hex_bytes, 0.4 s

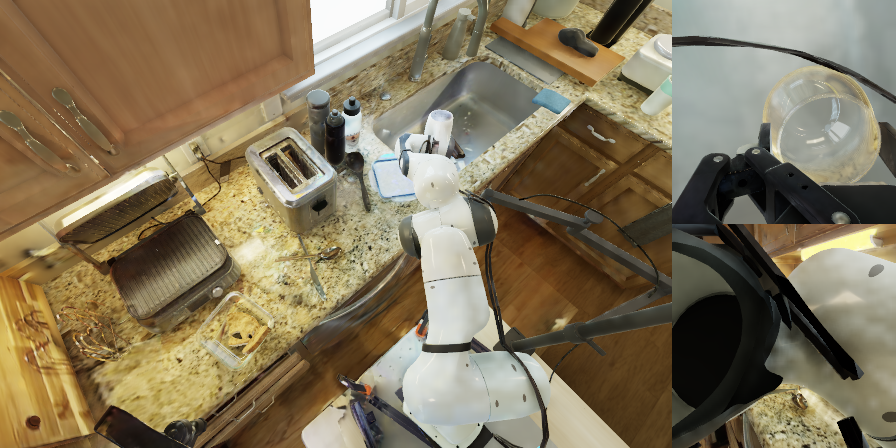R 382 1063 770, 12 99 1, 36 -3 -93, 76. Camera 938, 0 89 46, 100 0 0

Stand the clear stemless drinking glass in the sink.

8197E888E7EA804868964
